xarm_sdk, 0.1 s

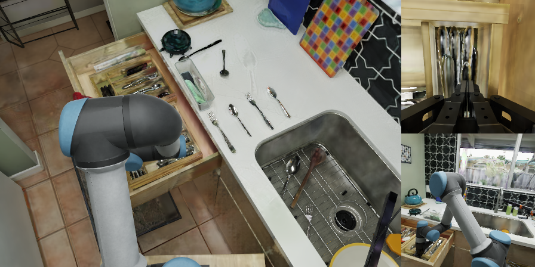R 488 231 -150, -7 16 -99, -43 89 17, 1. Camera -91 -41 1058, 51 -1 -86, -2 -100 0
arm.set_servo_cartesian([487.8, 230.9, -150.4, 170.1, 0.1, -154.2])
arm.set_gripper_position(13)

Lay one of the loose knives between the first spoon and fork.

arm.set_servo_cartesian([487.8, 230.8, -153.5, 170.2, 0.0, -154.2])
arm.set_gripper_position(0)
